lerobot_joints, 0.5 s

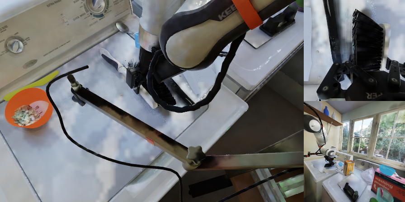R joints 30 28 20 -118 2 149 28, 489 -368 17, 18 10 -98, 93 30 20, 72. Camera 566 -62 533, -13 -44 -89, -96 28 0
{"j1.pos": 30.1, "j2.pos": 27.9, "j3.pos": 20.3, "j4.pos": -118.2, "j5.pos": 1.8, "j6.pos": 148.9, "j7.pos": 27.7, "grip.pos": 85}

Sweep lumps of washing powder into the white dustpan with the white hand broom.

{"j1.pos": 31.2, "j2.pos": 27.9, "j3.pos": 19.4, "j4.pos": -117.9, "j5.pos": 1.2, "j6.pos": 148.8, "j7.pos": 29.8, "grip.pos": 38}
